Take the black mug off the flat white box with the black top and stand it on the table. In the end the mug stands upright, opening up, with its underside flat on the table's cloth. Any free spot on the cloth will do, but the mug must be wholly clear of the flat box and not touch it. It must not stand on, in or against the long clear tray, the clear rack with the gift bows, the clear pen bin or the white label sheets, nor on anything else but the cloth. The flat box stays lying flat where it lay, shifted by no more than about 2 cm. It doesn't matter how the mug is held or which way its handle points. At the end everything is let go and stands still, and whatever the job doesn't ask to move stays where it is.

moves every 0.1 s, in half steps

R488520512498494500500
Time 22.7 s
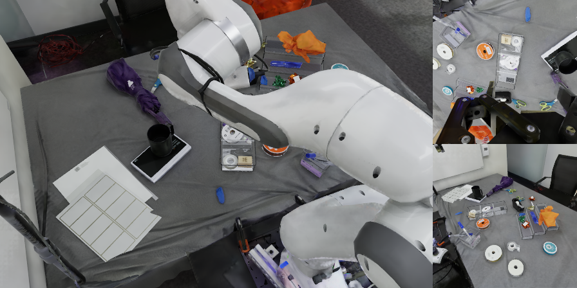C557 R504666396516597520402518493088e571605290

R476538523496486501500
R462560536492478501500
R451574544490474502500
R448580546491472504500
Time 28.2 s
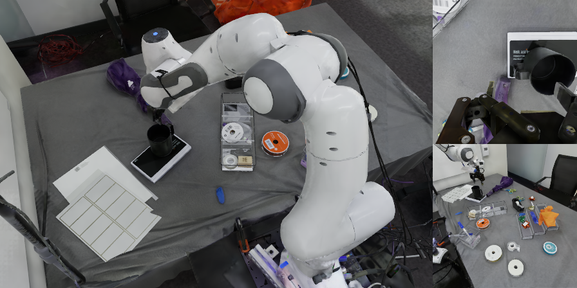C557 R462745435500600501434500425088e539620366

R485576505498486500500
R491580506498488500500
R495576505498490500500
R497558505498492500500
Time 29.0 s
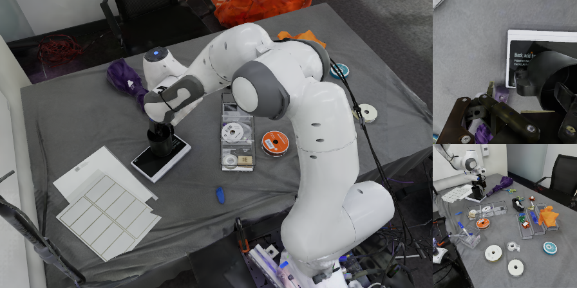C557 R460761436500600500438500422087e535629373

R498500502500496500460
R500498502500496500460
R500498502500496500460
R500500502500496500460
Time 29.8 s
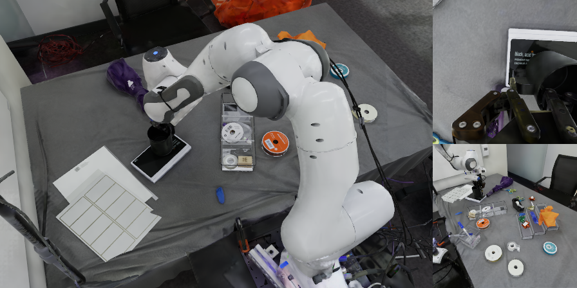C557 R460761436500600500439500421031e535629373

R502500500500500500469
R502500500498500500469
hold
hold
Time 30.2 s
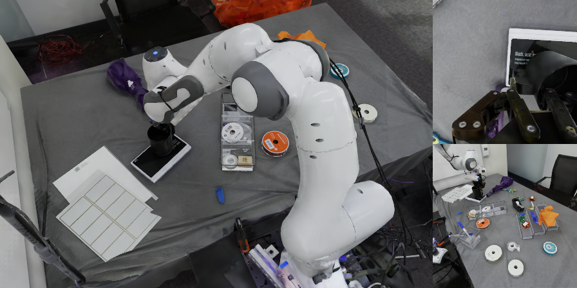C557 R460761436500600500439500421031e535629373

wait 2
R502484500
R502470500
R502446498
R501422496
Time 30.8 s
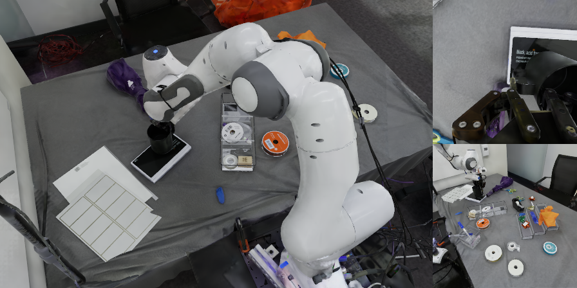C557 R460759437500600501439501421031e535628372

R502428491
R504440487
R503460483
R503476481
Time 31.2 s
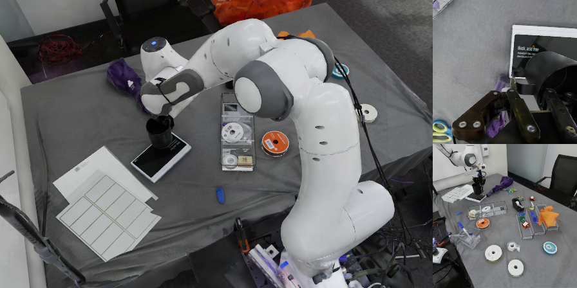C557 R460753438500600502439502421031e536626370

R503482481
R503482481
R503482485
R504484489
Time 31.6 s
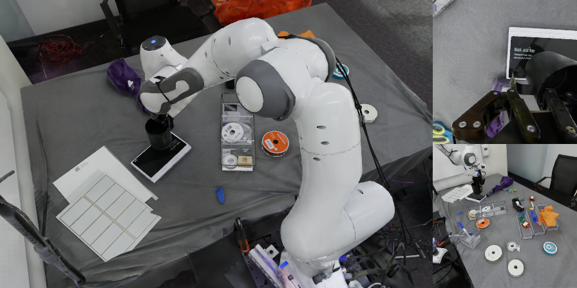C557 R459752437500600500439500421031e537625370

R505490493
R505496495
R504500497
hold
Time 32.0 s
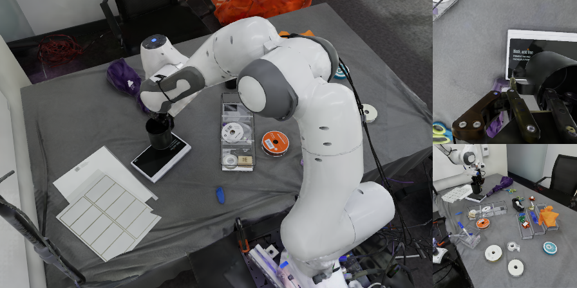C557 R460751436500600499439500421031e537624369

hold
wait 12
R516502487
R535502469
R556502449
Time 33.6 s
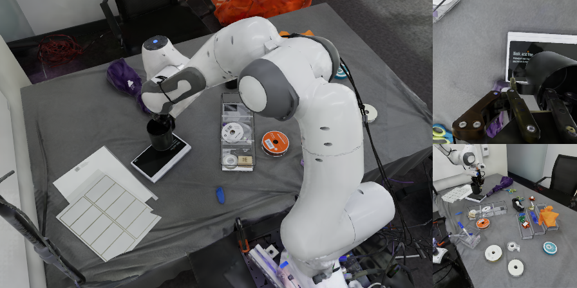C557 R462751435500600499439499421031e538623368

R573498434
R583494423
R566490439
R568490437
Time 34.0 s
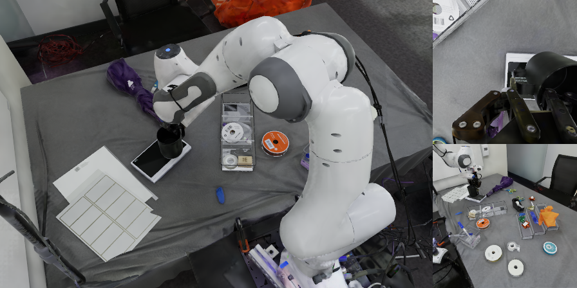C557 R471752427501600498439499421031e542617363

R567490435
R574492427
R560492442
R562500442
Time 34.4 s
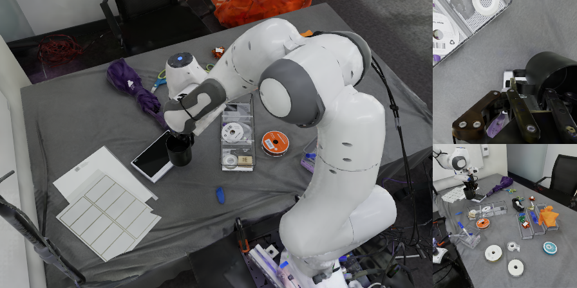C557 R480752419501600498439499421031e546612358

R564508439
R568514437
R554510449
R536520465
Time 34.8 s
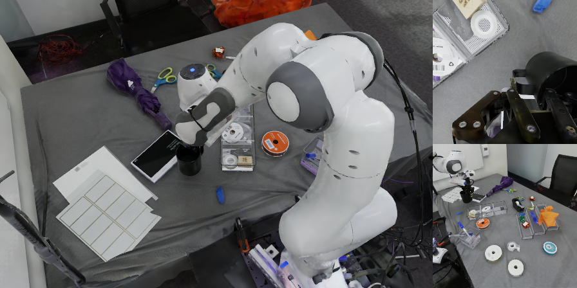C557 R488755411501600498439499421031e549609354

R519526480
R510534488
R507536495
R506538499
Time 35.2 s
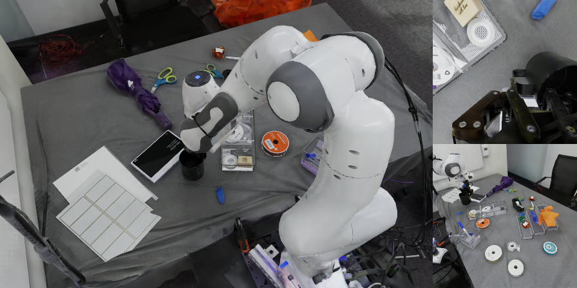C557 R490759409500600498439498421031e549610354

R504534501
R500530502
R498528502
R496526503
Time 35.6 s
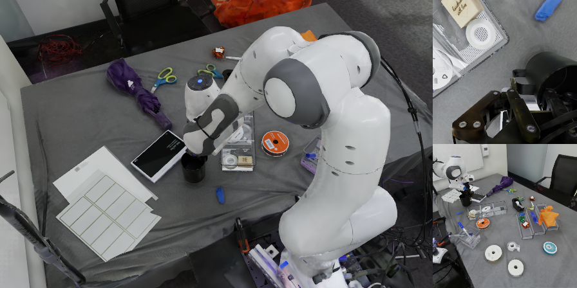C557 R491762409500600498439498421031e548611357

R496526503
R494524501
R494518501
R492514501
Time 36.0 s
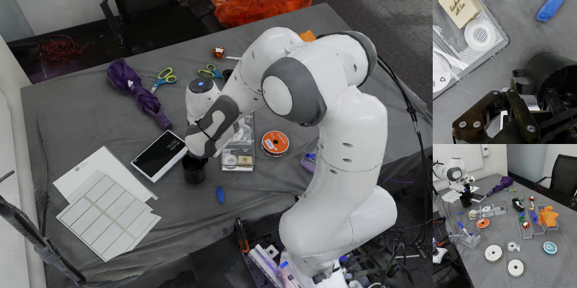C557 R491765408499600497439498421031e547612358

R493510503
R493508503
R493506503
R493506503
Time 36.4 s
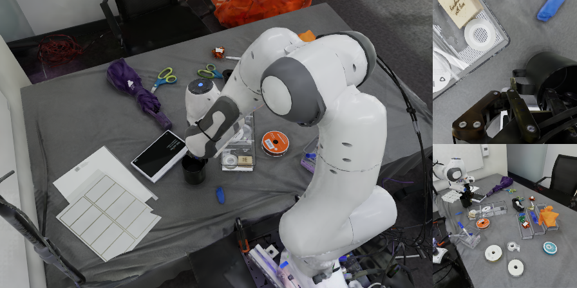C557 R491765408500600498439498421031e547612358

R493506503
R494506503
R496506501
R498506500
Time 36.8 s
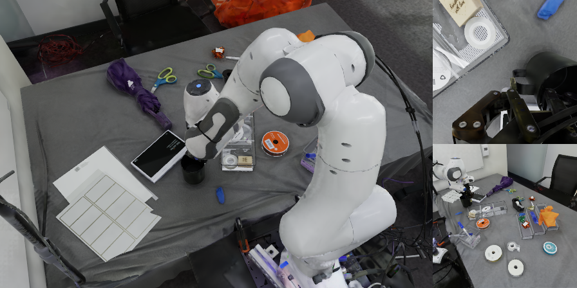C557 R490765409500600500439500421031e547612358

R498506500500500500519
R498506500500500500519
R498506500500500500519
R500506500500500500513
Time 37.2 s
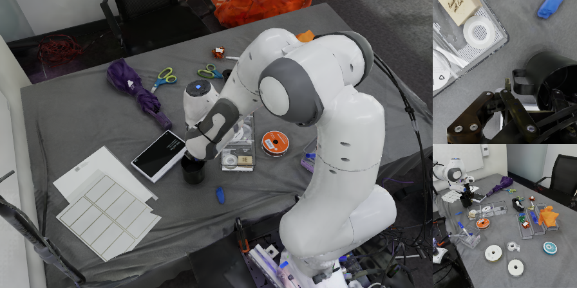C557 R490766409500600500439500421048e546613359

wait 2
R502496502
R502496500
R502496500
R502496500
R502496500
R502496500
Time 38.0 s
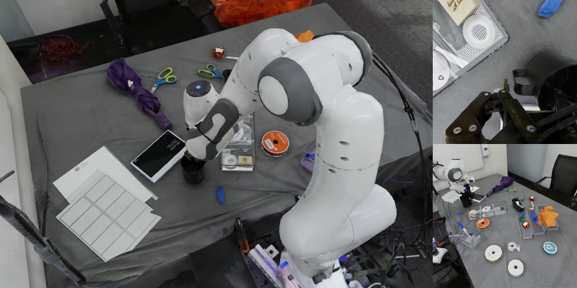C557 R490766409500600500439500421050e546613359

R502472500500500500538
R502448500500500500538
R502414498500500500535
R507388493498500498526
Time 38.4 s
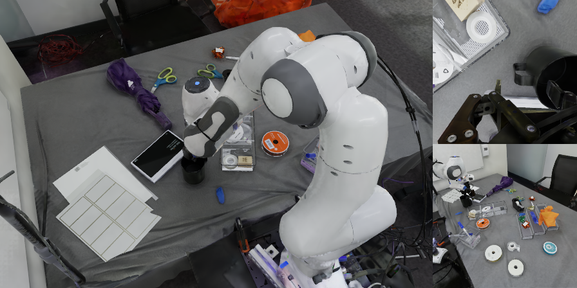C557 R489762410499600501439501421070e547612357

R512382490496498499518
R516388487496498499509
R517424483
R517458481
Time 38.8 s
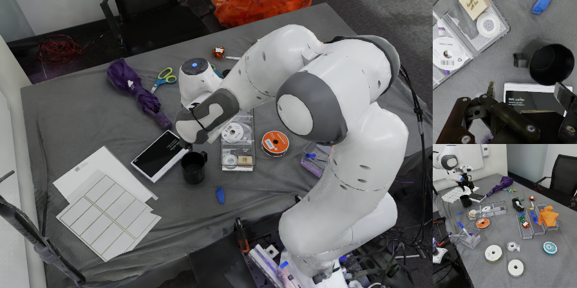C557 R488745411500600503438502421088e551605345

R516486479494498499500
R514500479494498499500
R513502481492498499500
R511500484494498499500
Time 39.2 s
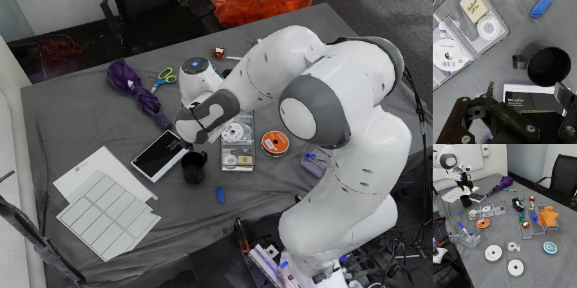C557 R489745410500600502439501421088e552605343

R510498488
R507496493
R503496495
R502496498
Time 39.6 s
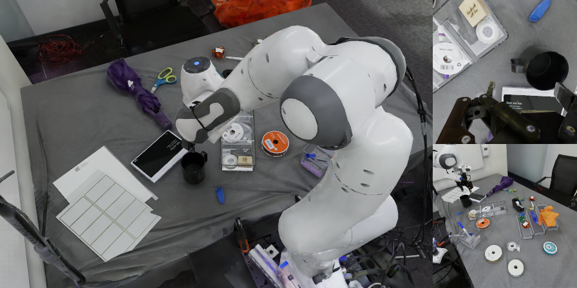C557 R490745409500600500439500421088e552604343

hold
hold
hold
hold
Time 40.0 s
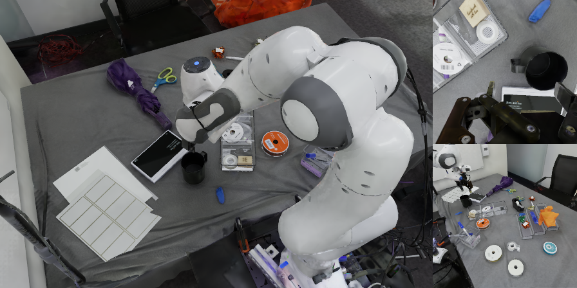C557 R490744409500600500439500420088e552604342

hold
hold
hold
hold
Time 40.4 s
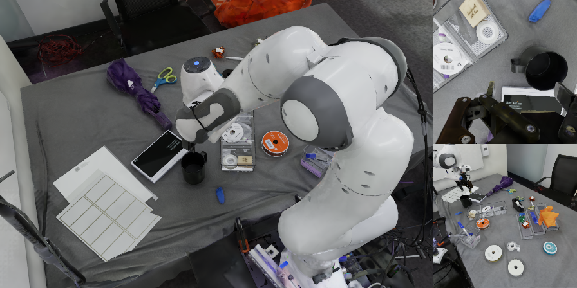C557 R490744409500600500439500420088e552604342

hold
hold
hold
hold
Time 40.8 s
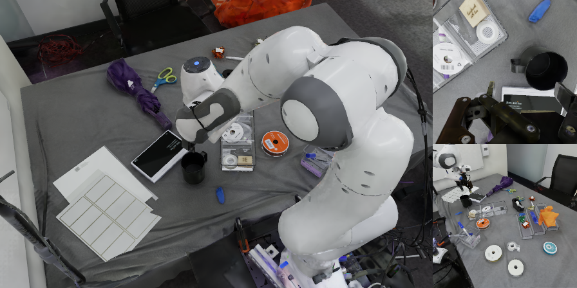C557 R490744409500600500439500420088e552604342

hold
hold
hold
hold
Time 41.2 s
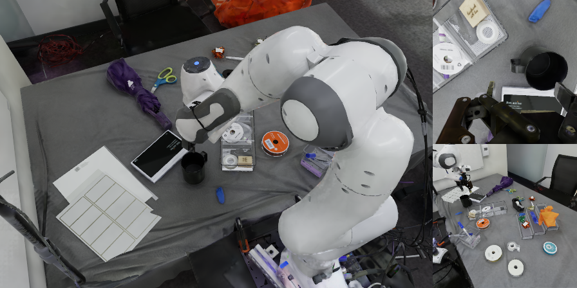C557 R490744409500600500439500420088e552604342

done
